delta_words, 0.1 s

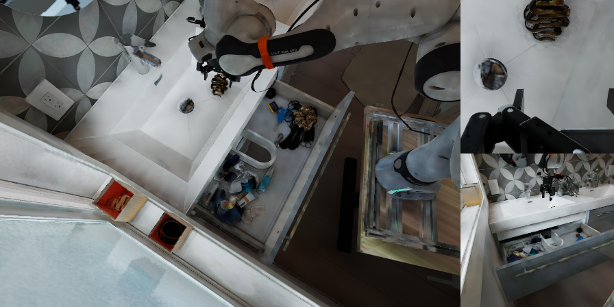R -46 715 493, -9 100 -1, 96 9 -26, 88. Camera 751, -1 95 30, 100 1 0

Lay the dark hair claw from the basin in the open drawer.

R right 3 down 19 away 37 tipaway 3 ccw 1 tipright 1 close 1
